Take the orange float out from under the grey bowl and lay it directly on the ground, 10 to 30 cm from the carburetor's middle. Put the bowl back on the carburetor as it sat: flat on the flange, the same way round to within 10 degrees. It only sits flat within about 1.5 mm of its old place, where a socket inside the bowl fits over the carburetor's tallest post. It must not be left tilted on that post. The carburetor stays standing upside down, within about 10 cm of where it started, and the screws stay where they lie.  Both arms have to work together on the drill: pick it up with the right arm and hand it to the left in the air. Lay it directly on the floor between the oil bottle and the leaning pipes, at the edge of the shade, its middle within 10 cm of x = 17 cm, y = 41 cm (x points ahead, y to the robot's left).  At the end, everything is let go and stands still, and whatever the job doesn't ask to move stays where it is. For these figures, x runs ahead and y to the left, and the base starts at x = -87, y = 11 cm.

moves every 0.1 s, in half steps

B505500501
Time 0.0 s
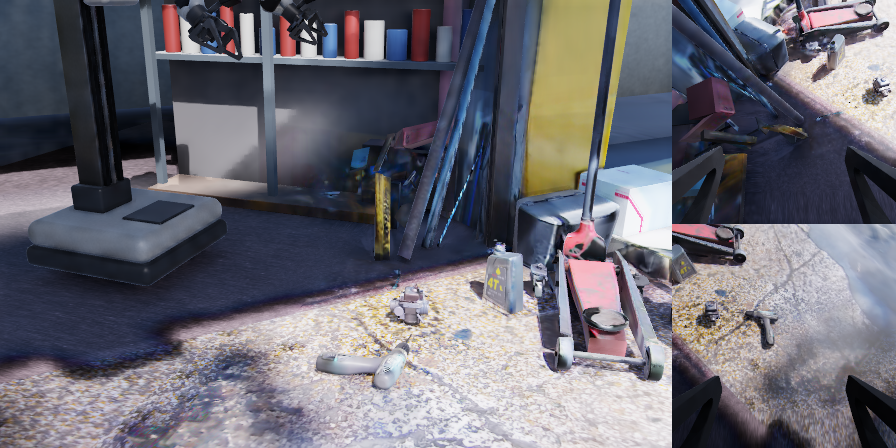C521 R437545642564565459466475409089e332492694 L488544776575564487465522409089e375493807

B510501500
L502496499 B515501499
B518501499
B519502499
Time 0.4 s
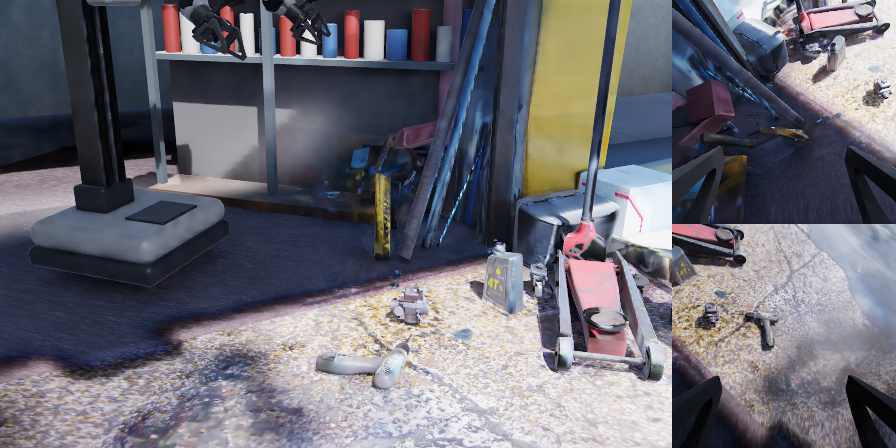C521 R440545641564565459466475409089e334492693 L491544775575564487465522409089e377493806

B519502498
B520502498
B520502499
B520502498
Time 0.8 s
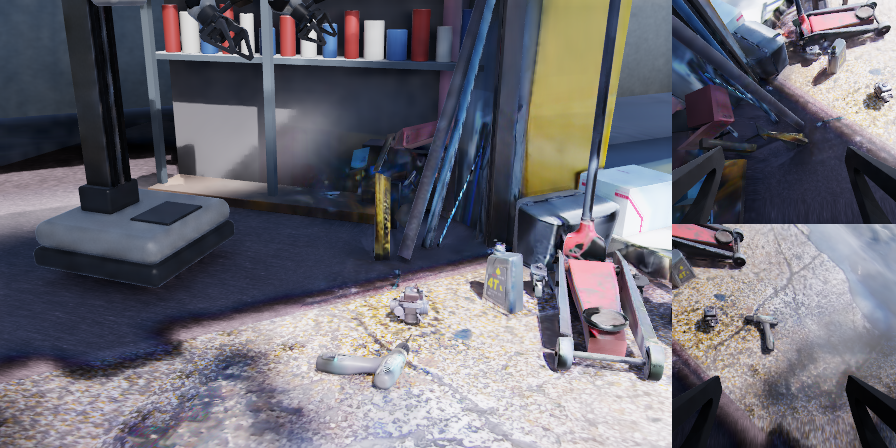C521 R444545639564565459466475409089e339492692 L496544773575564486465522409089e382493805

B520502498
B519502498
B519502498
B519502498
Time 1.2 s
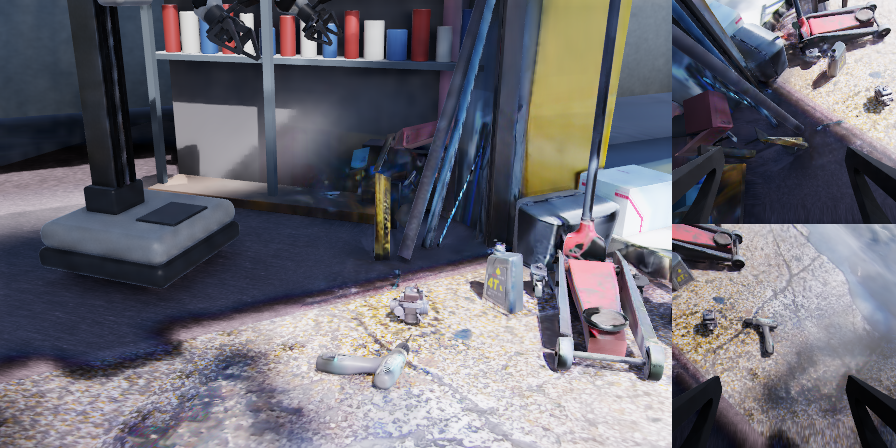C521 R449545637563565458466475409089e344492690 L501544770575564486464522409089e387493803

B519502498
B520502499
B520502499
B520502498
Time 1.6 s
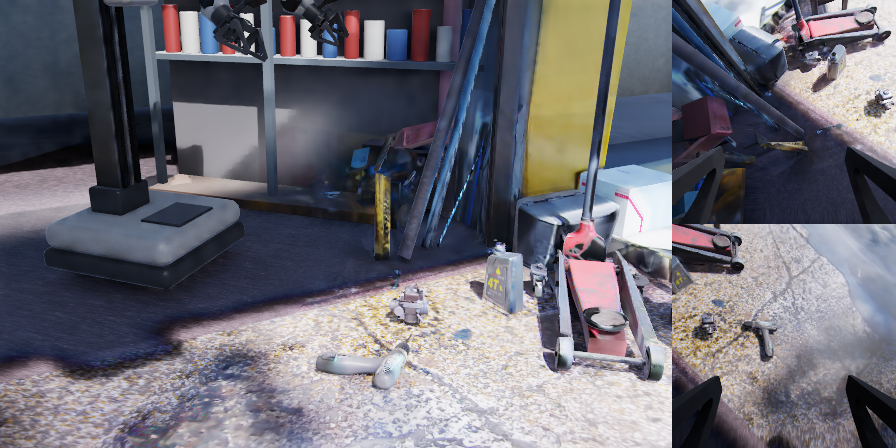C521 R453545635563565458466475409089e348492688 L506544768575564486464522409089e392493801

B520502498
B520502498
B519503498
B519503498
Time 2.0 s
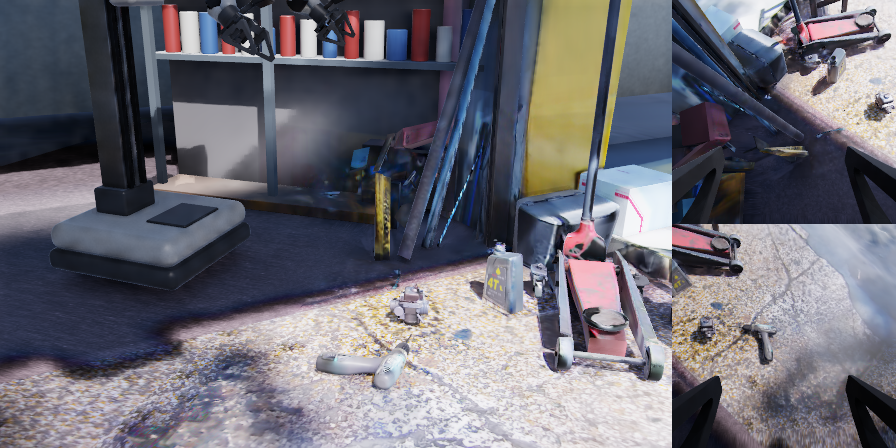C521 R458545633563565458465475409089e353492687 L511544766575564486464522410089e397493799

B519503498
B519502498
B520502498
B520502498
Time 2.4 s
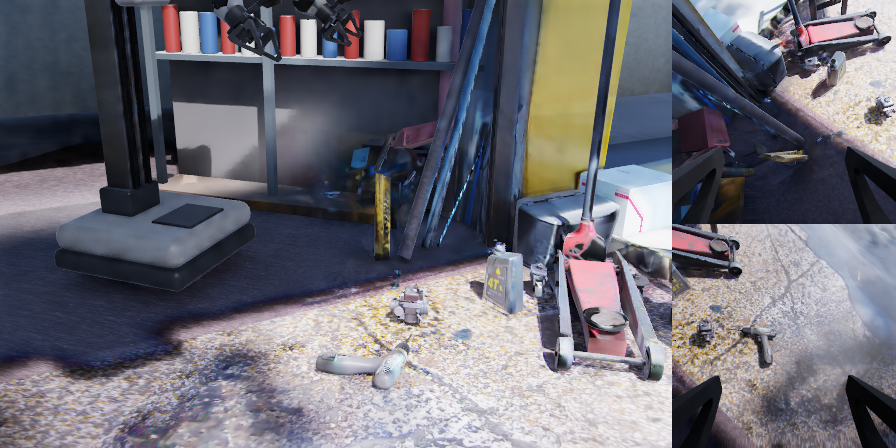C521 R462545631563565458465475410089e357492685 L516544764575564485463522410089e402493798

B520502499
B520502499
B520502498
B519502498
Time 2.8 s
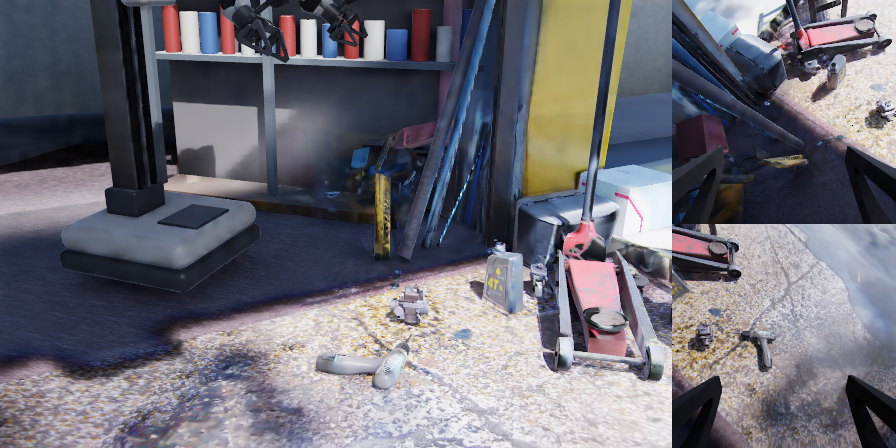C521 R466545629563565458465475410089e362492683 L521544762575564485463522410089e407493796

B519502498
B519502498
B519502498
B520502498
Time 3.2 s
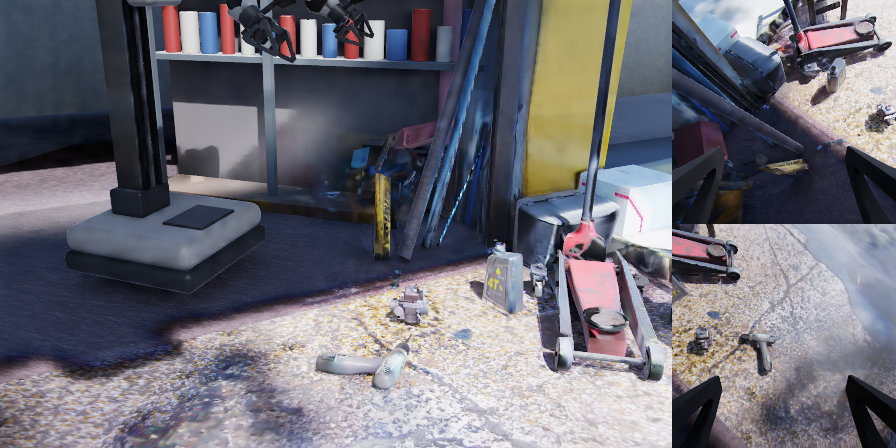C521 R471545627563565457464475410089e367492682 L525544759575564485463522410089e412493794

B520502498
B520502498
B520502498
B519502499
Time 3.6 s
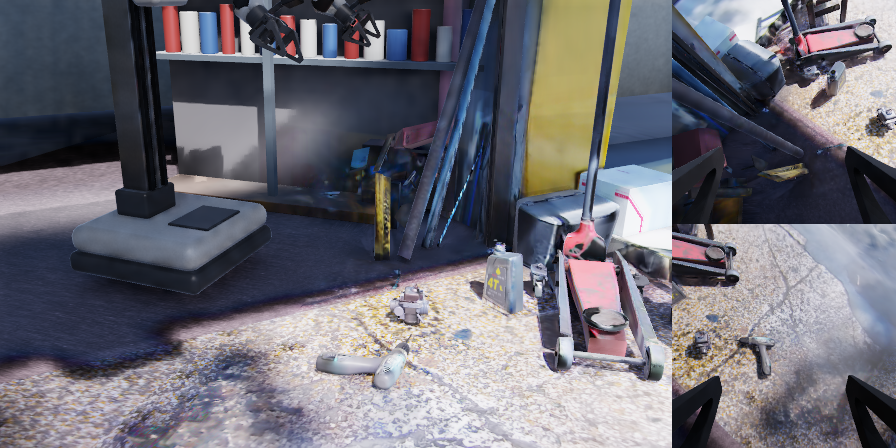C521 R475545624562565457464475410089e371492680 L530544757575564485462522410089e417493792

B519502498
B519503498
B519503498
B520503498
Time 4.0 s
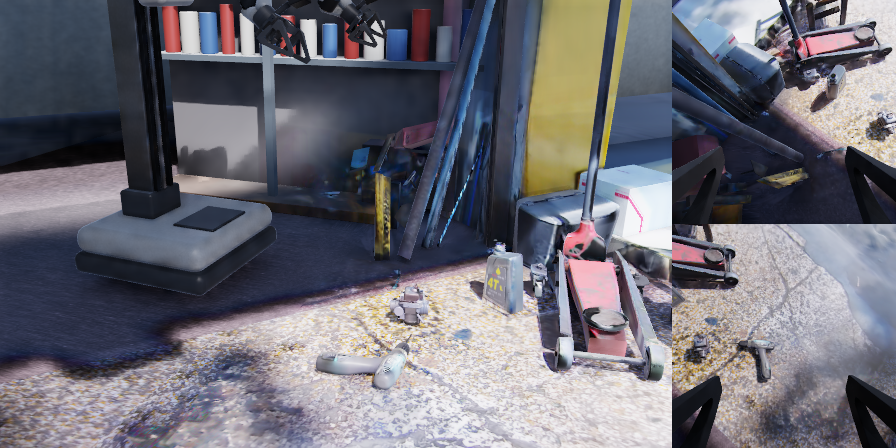C521 R479545623562565457464475410089e376492678 L535544755575564484462522410089e422493790

B520502498
B520502499
B520502499
B519502498
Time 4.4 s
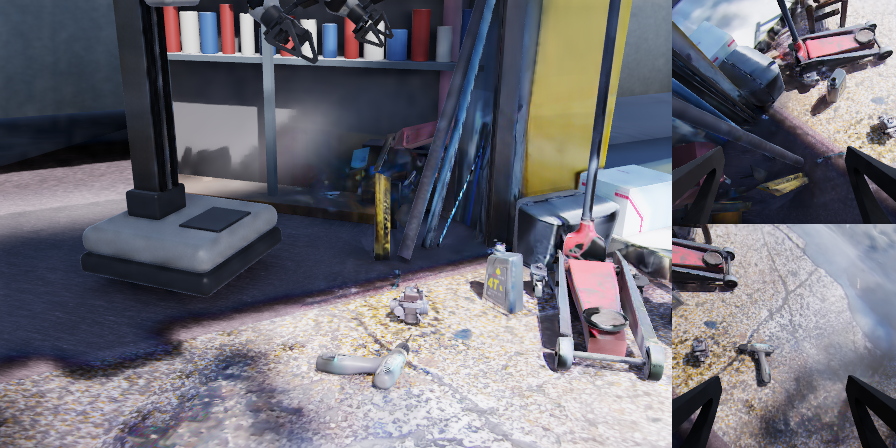C521 R484545620562565457464475410089e381492677 L540544753575564484462522410089e427493788

B519502498
B519502498
B520502498
B520502498
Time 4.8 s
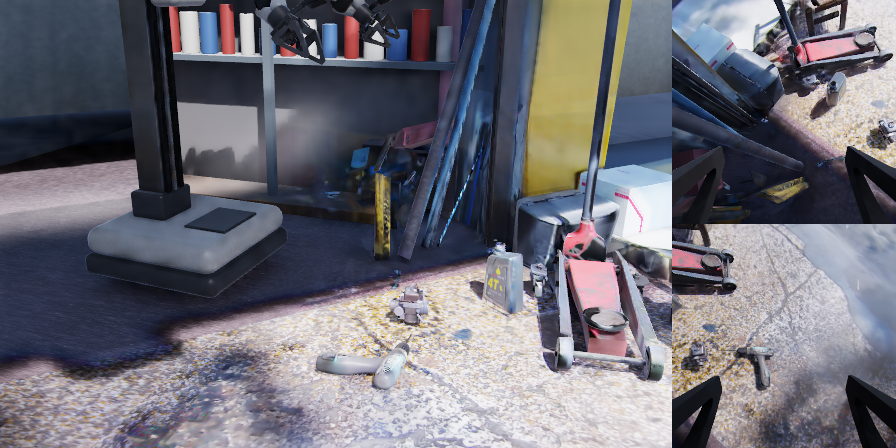C521 R488545618562565456463475410089e385492675 L545544750575564484461522411089e432493786

B520502498
B520502498
B519502498
B519502498
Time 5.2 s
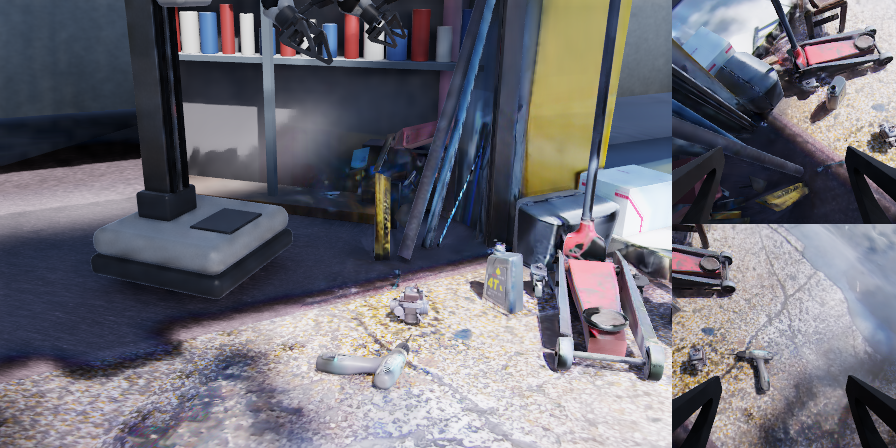C521 R492545616562565456463475411089e390492673 L550544748575564483461522411089e437493784

B519502499
B519502499
B520502498
B520502498
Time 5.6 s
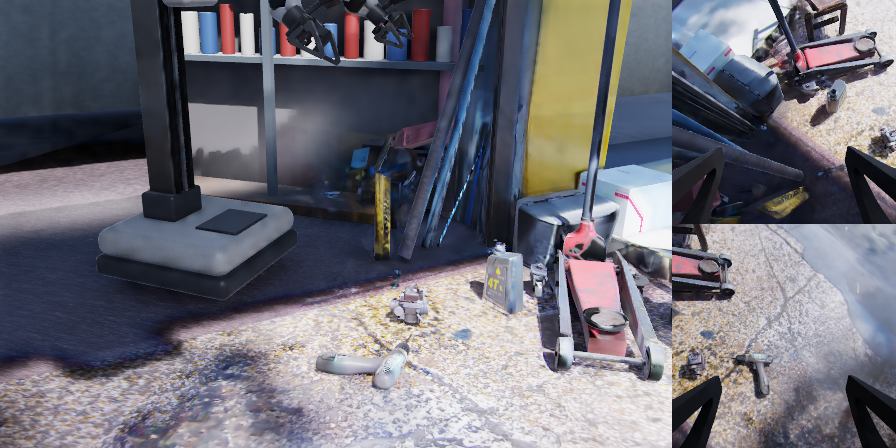C521 R497545614562565456463475411089e394492671 L554544746575564483461522411089e442493782

B520503498
B520503498
B519503498
B519502498
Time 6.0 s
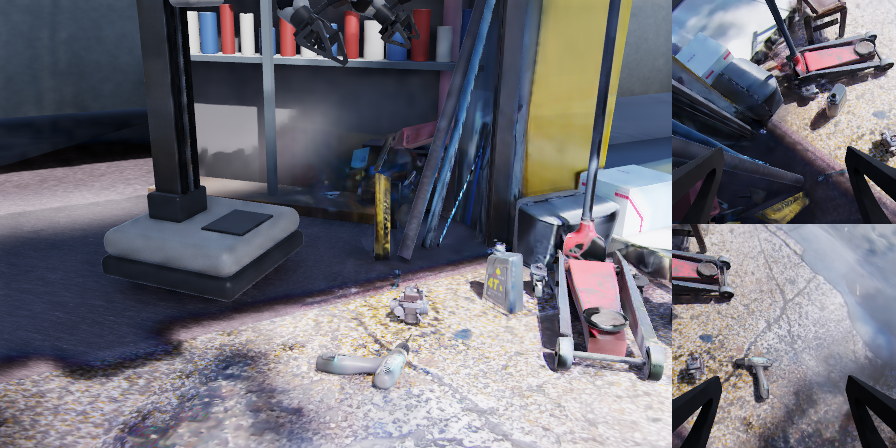C521 R501545612562565456462475411089e399492669 L559544743575564483460522411089e447493781

B519502498
B519502498
B520502498
B520502498
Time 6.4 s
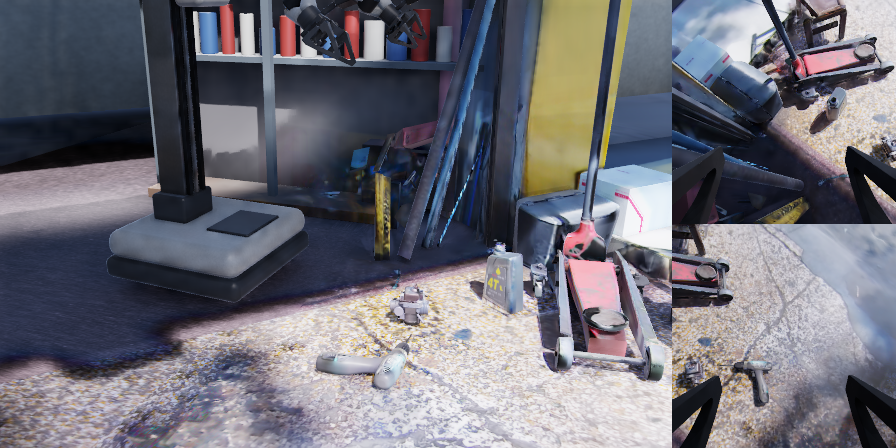C521 R505545610561565456462475411089e403492668 L564544741575564483460522411089e452493779

B520502498
B520502499
B519502499
B519502498
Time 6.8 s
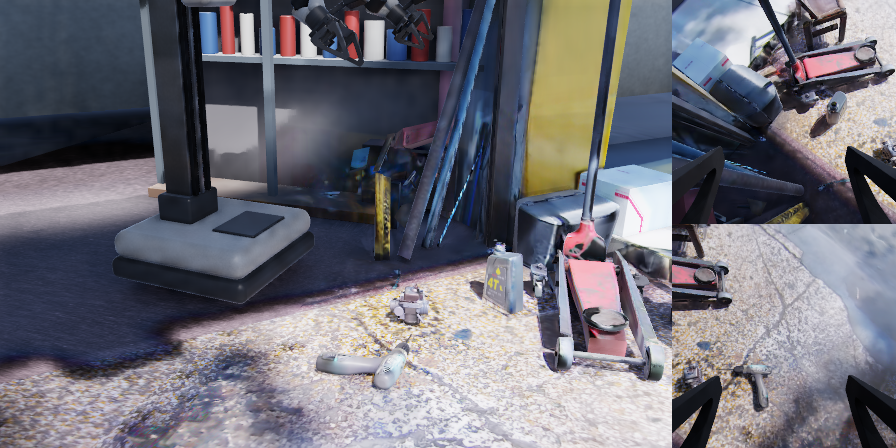C521 R510545608561565455462475411089e408492666 L569544738575564482460522411089e457493776

B519502498
B519502498
B520502498
B520502498
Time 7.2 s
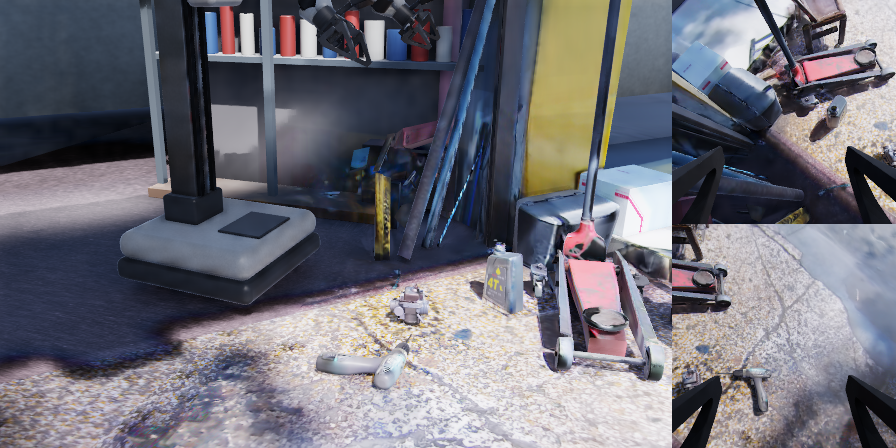C521 R514545605561565455461475411089e412492664 L574544736575564482459522411089e462493774

B520502498
B520502498
B519502498
B519502498
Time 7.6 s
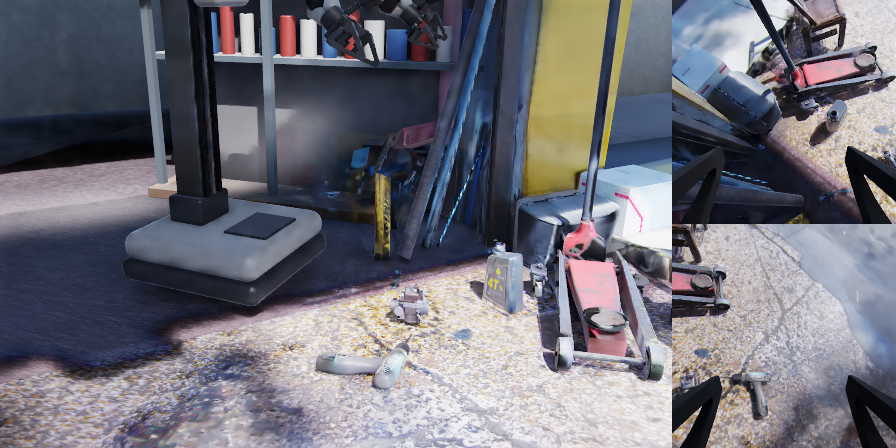C521 R518545603561565455461475411089e417492662 L579544733574564482459522412089e467493772

B519502498
B519502499
B520502499
B520502498
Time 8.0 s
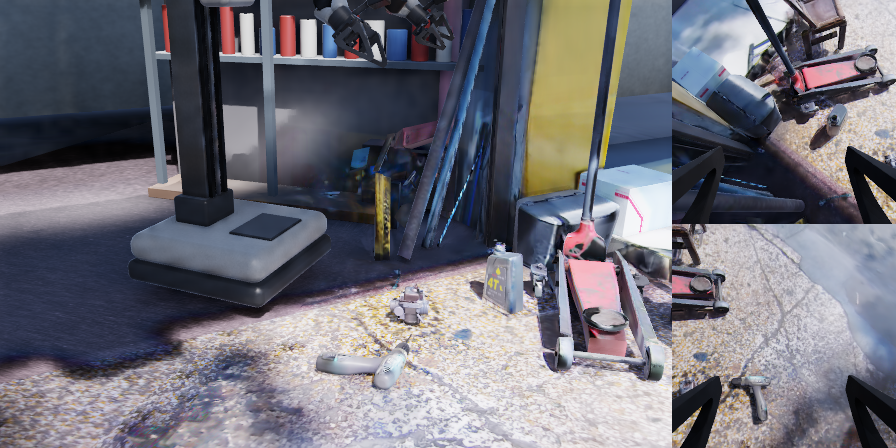C521 R523545601561565455461475411089e421492660 L583544731574564482459522412089e472493770

B520502498
B520502498
B519502498
B519502498
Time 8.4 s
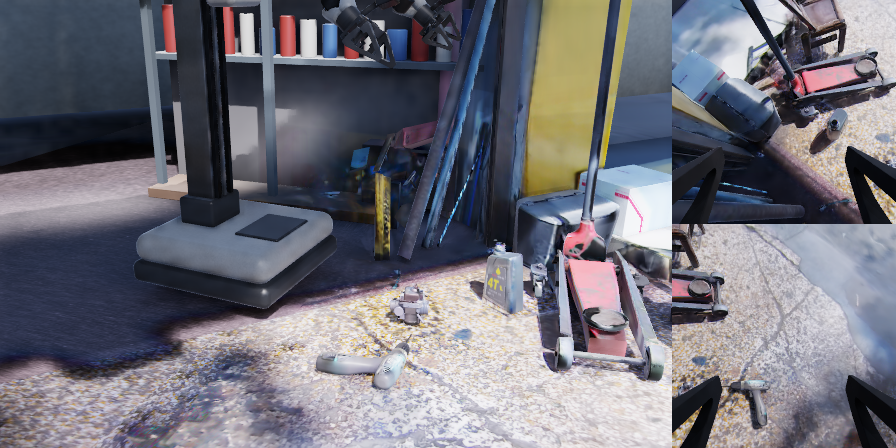C521 R527545599561565455460475412089e426492658 L588544729574564481458522412089e477493768

B519502498
B519502498
B520502498
B520502498
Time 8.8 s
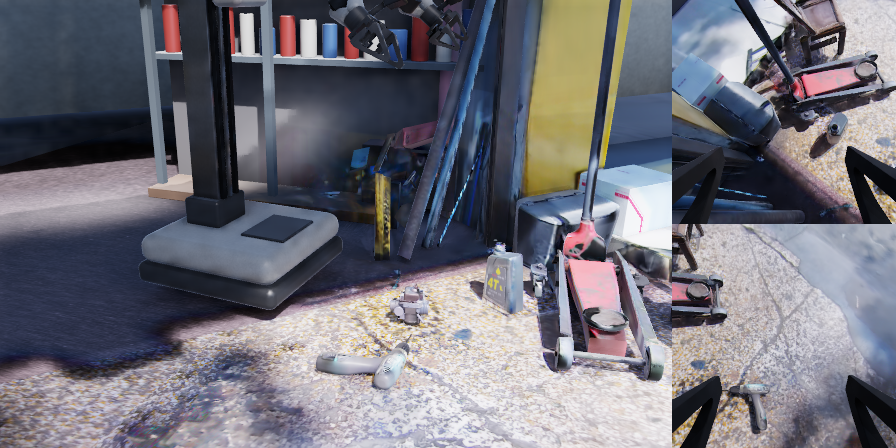C521 R531545596560565454460475412089e430492656 L593544726574564481458522412089e481493766

B520502498
B520502498
B519502499
B519501499
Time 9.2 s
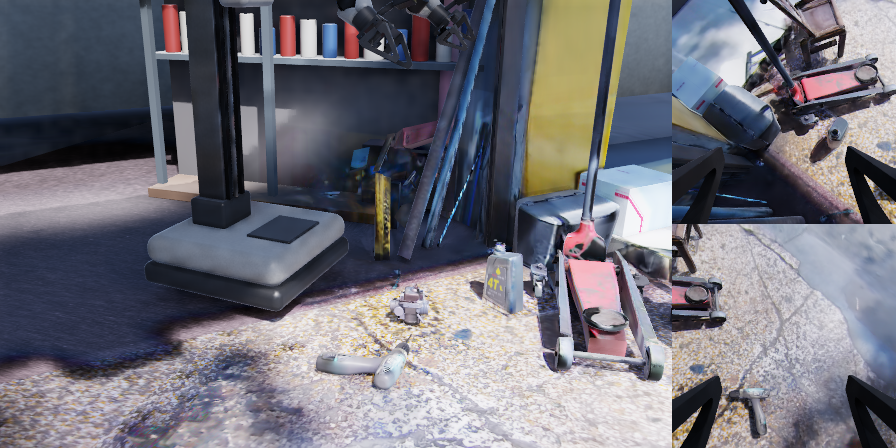C521 R536545594560565454460475412089e435492655 L598544724574564481458522412089e486493764

B519501498
B519501498
B520501498
B520501498
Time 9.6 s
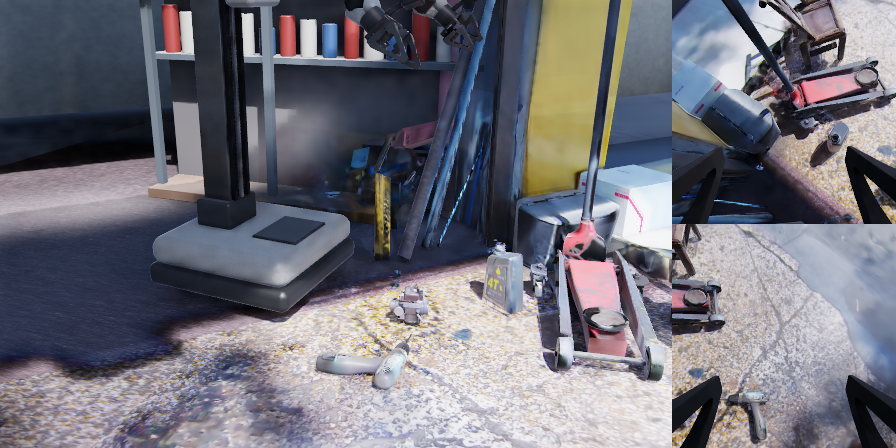C521 R540545592560565454459475412089e439492653 L602544721574564481457522412089e491493762

B520501498
B520501498
B519501498
B519501499
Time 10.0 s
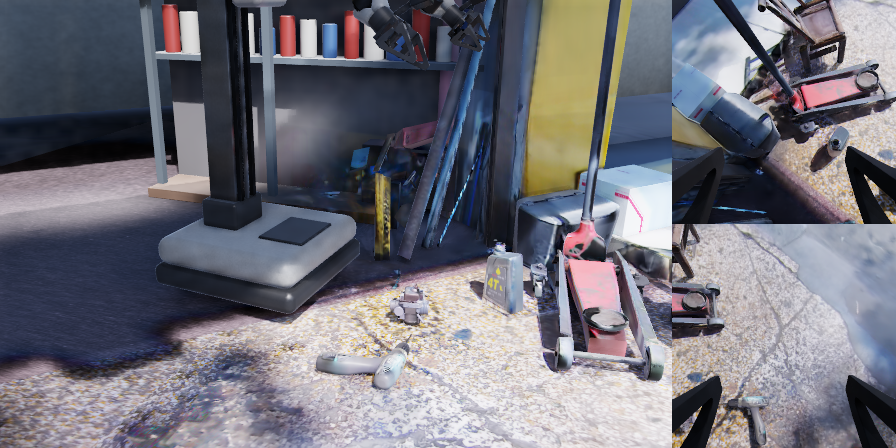C521 R544545590560565454459475412089e444492651 L607544719574564480457522412089e496493760

B519501498
B520501498
B520500498
B520500498
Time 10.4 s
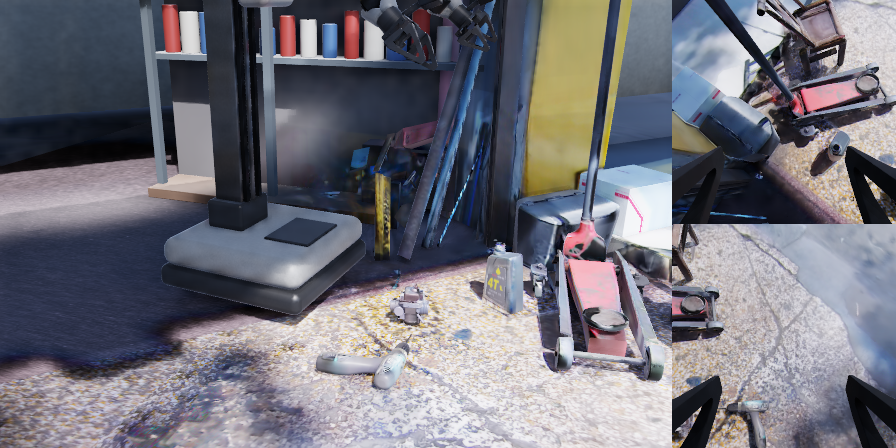C521 R549545587560565453459475412089e448492649 L612544716574564480457522413089e501493758

B520500498
B520500498
B520500498
B520501498
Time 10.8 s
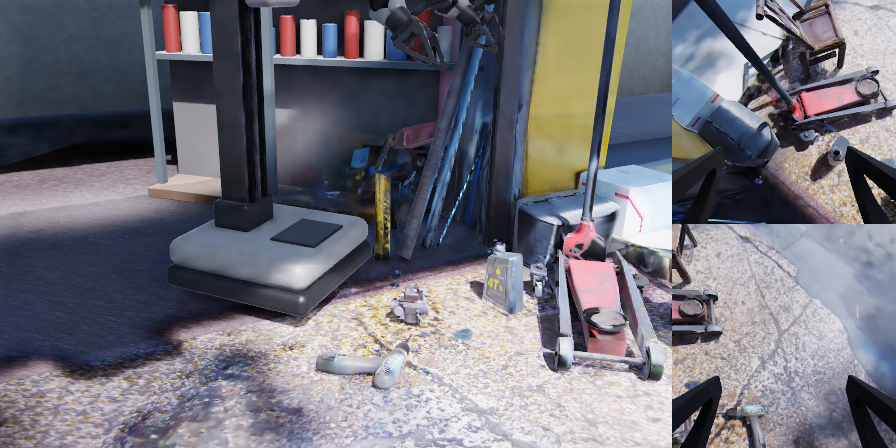C521 R553545585560565453458475413089e453492647 L617544714574564480456522413089e506493756

B519501499
B519501499
B519500498
B519500498
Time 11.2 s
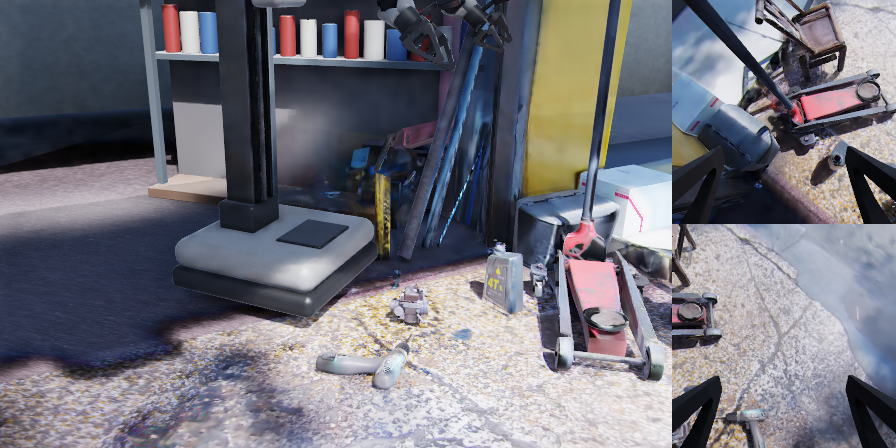C521 R557545583559565453458475413089e457492645 L621544711574564479456522413089e511493754

B520500498
B520500498
B520500498
B520501498
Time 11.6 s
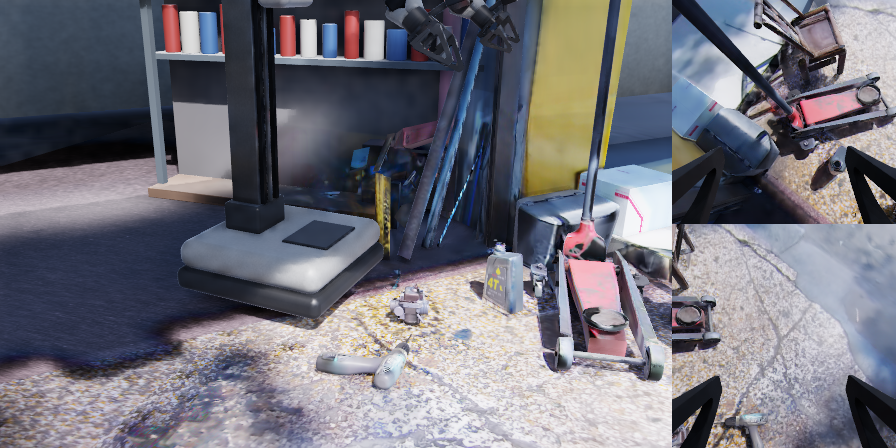C521 R561545580559565453458475413089e462492643 L626544709574564479456522413089e515493752

B520501498
B515500499
B510500499
hold
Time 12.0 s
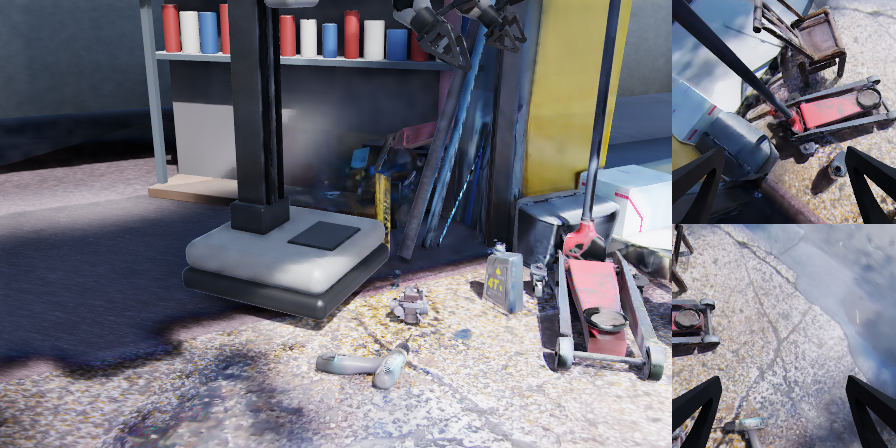C521 R565545579559565453458475413089e465492641 L630544707574564479456522413089e519493750

hold
hold
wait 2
R500514500e500514500 L500514500e500514500
R500528500e500528500 L500528500e500528500
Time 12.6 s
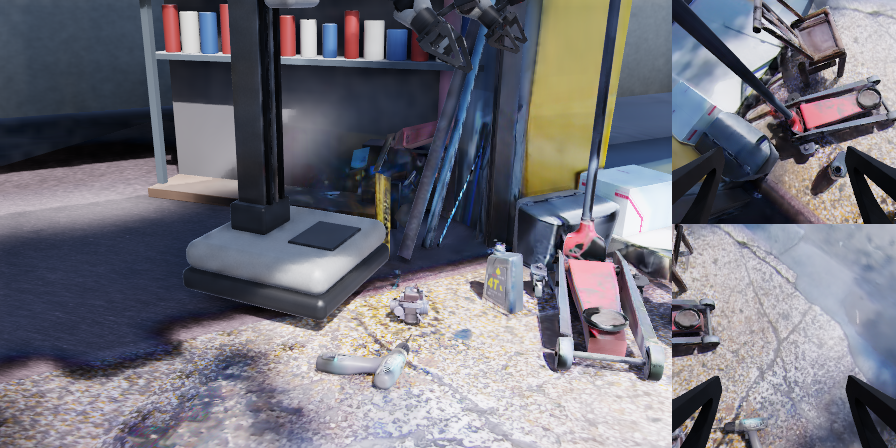C521 R565545578559565453457475413089e465493641 L630545706574564479456522413089e520494750

R500540500e500540500 L498540501e500540500
R500544500e500544500 L498546501e500544500
R500546500e500546500 L500546500e500546500
R500546500e500546500 L500546500e500546500
